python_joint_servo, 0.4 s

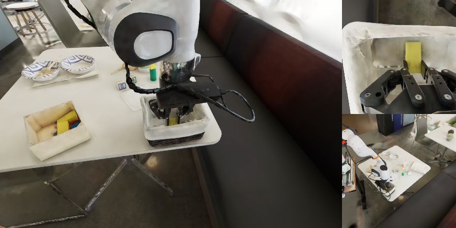R joints -41 41 -1 -107 1 149 -73, 462 -425 30, 0 0 -100, -50 86 0, 29. Camera 114 -511 408, 70 18 -69, 28 -96 2
arm.servo_j([-0.720, 0.710, -0.019, -1.873, 0.018, 2.592, -1.281])
arm.gripper.move(0.029)

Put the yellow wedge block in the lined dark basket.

arm.servo_j([-0.721, 0.705, -0.018, -1.877, 0.017, 2.587, -1.283])
arm.gripper.move(0.005)
